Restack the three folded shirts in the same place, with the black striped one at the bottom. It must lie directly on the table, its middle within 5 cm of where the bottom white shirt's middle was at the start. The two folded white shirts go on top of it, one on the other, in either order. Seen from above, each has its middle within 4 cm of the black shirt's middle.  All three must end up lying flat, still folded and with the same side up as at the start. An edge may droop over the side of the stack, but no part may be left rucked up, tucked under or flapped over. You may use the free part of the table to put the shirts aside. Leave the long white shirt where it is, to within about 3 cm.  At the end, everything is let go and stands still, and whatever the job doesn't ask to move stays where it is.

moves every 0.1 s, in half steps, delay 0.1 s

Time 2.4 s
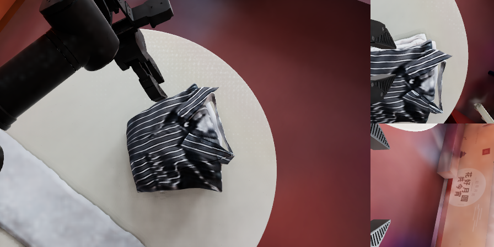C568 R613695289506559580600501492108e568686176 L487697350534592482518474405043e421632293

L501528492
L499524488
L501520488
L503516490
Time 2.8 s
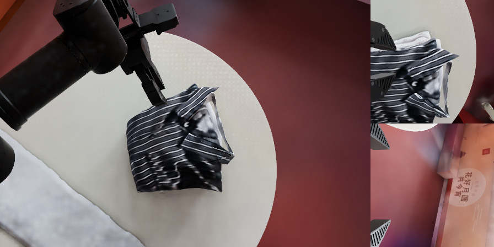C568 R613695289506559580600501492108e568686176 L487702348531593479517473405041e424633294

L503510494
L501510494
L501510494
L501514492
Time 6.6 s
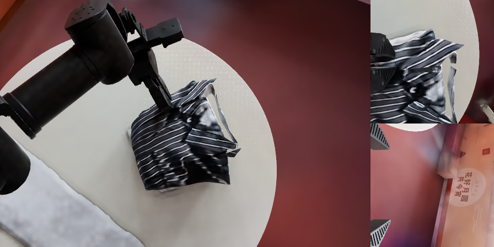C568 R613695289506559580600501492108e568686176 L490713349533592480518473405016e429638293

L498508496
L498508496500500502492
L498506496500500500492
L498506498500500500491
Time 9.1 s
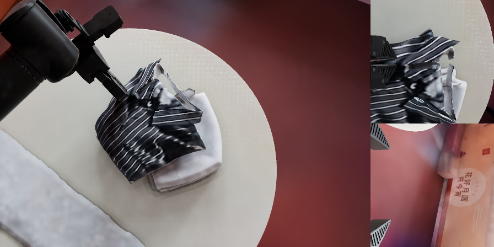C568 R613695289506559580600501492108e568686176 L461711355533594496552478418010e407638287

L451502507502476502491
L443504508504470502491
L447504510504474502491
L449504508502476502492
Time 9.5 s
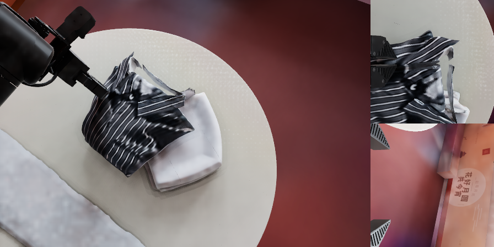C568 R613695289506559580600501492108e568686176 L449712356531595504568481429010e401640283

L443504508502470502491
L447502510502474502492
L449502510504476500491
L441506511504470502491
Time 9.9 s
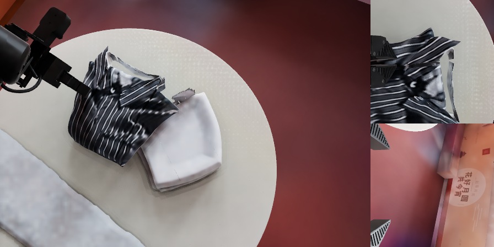C568 R613695289506559580600501492108e568686176 L439713358528595511580483442010e397643279

L444506506502474502491
L451508509502480500491e481496488
L443514516502482500491e479490490
L439514515502484502491
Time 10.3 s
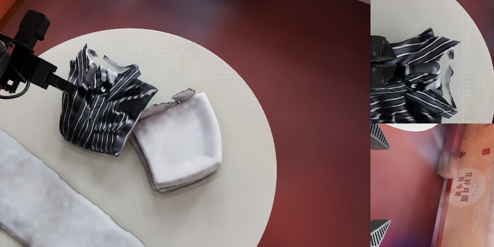C568 R613695289506559580600501492108e568686176 L426715360524595518589485457010e394645276

L448518518502492502491
L448526522
L444526520500496502491
L452522517
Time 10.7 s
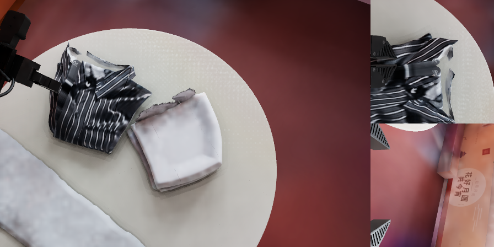C568 R613695289506559580600501492108e568686176 L416720364523595520591486460010e393643276

L461518514
L467514512
L475512511
L481510508
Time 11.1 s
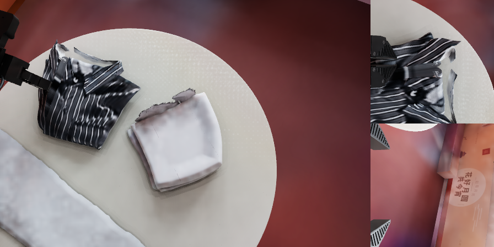C568 R613695289506559580600501492108e568686176 L410723367523595520591486461010e394642277

L485508506500500500508
L485504506
L485504506
L487504506
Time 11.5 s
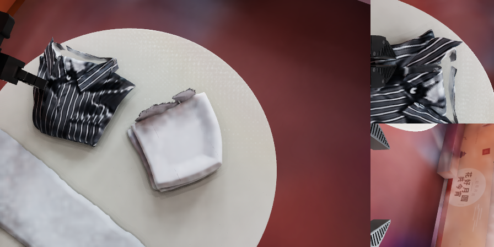C568 R613695289506559580600501492108e568686176 L407724368523595520591486461010e395642278

L492500505500500500514
L496494502500500500509
L498492502500500500511
L498494500500500500506
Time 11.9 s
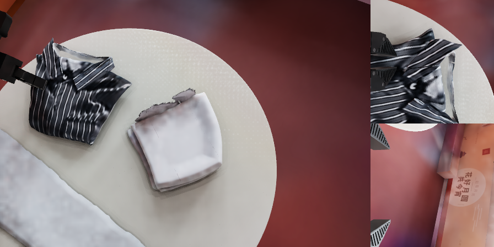C568 R613695289506559580600501492108e568686176 L406724368523595520591486461019e396641279

hold
hold
hold
hold
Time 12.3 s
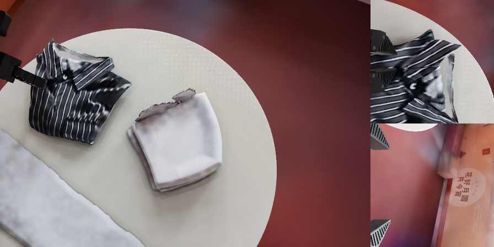C568 R613695289506559580600501492108e568686176 L406723368523595520591486461023e395641279

L500492498502506500500
L497484494502512502500
L491468487506522503511
L490456485508532503511
L498458480510536503513
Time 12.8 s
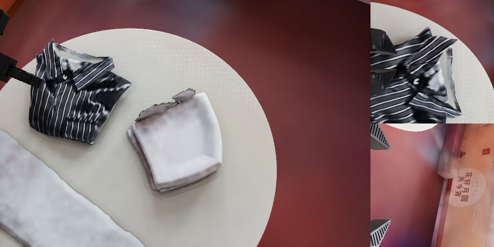C568 R613695289506559580600501492108e568686176 L405718367525595521586488450028e391639276

L510468477511538505508
L527482471511540505506
L537492470511540505500
L547500467510540503500
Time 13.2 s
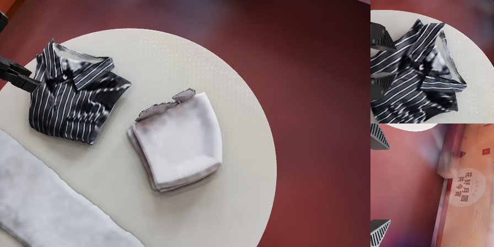C568 R613695289506559580600501492108e568686176 L407711363528594522570496429039e382635270

L549502466510540503500
L549502466510540503500
L549502468508540503500
L547502469509538505500
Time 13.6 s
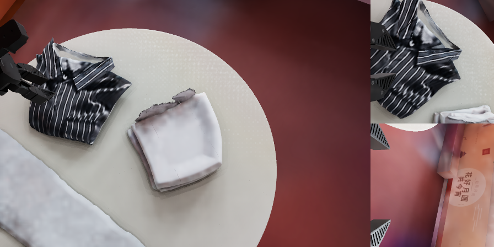C568 R613695289506559580600501492108e568686176 L417711357532592521547503412040e378632265

L549500468511538505500
L547500469510540503500
L547500469510540503500
L547502469510538503500
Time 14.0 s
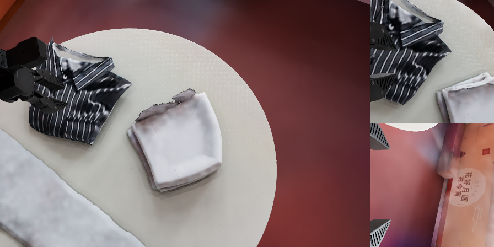C568 R613695289506559580600501492108e568686176 L427710352535592519521512403040e376631263

L549500468510540503500
L547500469510540503500
L547500469510538503500
L547500469510538503500
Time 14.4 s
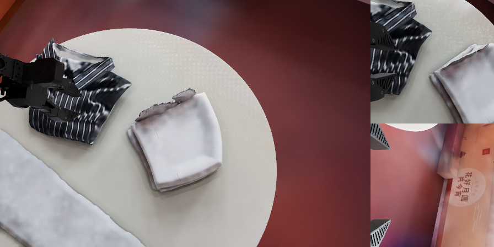C568 R613695289506559580600501492108e568686176 L437709345538591516489521403040e376631263

L549500468510540503500
L551500470510540503500
L551498470510538503500
L549496472510538503500
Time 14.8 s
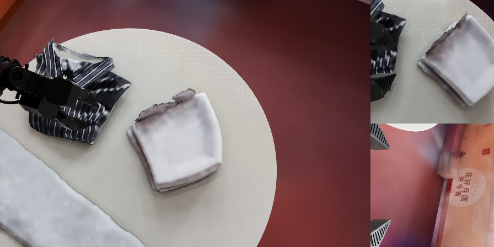C568 R613695289506559580600501492108e568686176 L447709339540591512463528412040e377633264

L549496472510540503500
L549496472510540503500
L549496472510538503500e517526510
L549496472512538503500e519528512
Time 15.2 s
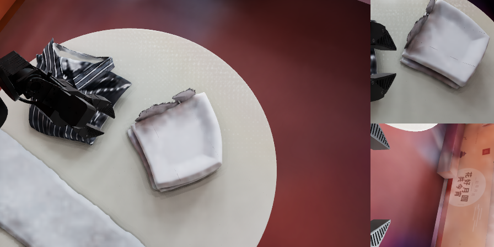C568 R613695289506559580600501492108e568686176 L455709335540591508441532426040e380636266

L551496472512538501500
L549496472510540501500
L551496472510540503500
L548508475510532503500
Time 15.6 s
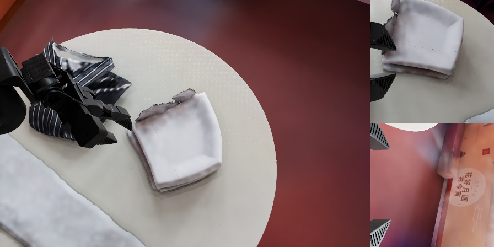C568 R613695289506559580600501492108e568686176 L465708329540592504423536448040e384640269

L543516473508524501500
L528514481502514500500
L521518486
L517522488
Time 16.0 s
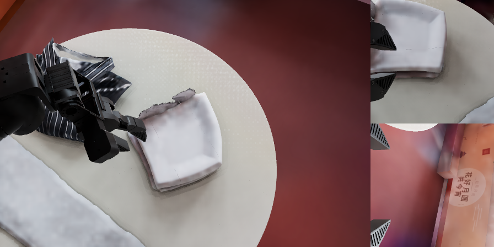C568 R613695289506559580600501492108e568686176 L472711324540592502416537461040e388644271

L516524484
L515522486500502500500
L513518491
L509512491
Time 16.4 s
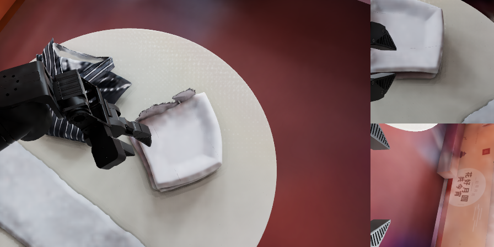C568 R613695289506559580600501492108e568686176 L475715322539592502416537461040e388645271

L507510493
L507512493
L509514493
L509514491
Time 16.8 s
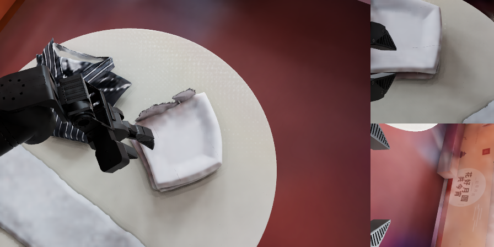C568 R613695289506559580600501492108e568686176 L476716321539592502416537462040e389646271

L507510493
L504506496
hold
hold
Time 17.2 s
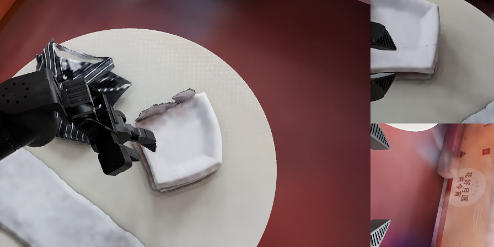C568 R613695289506559580600501492108e568686176 L477718320539592502415537462040e389647271

hold
L502504500
L502506500
L500512500502502500500
L500516500
L500514498
L500512498
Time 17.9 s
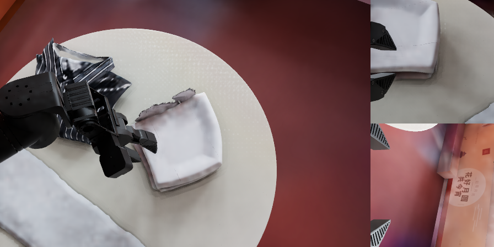C568 R613695289506559580600501492108e568686176 L477720320540592503415538463040e390648271

L500514500
L500512500
L500512500
L500514500
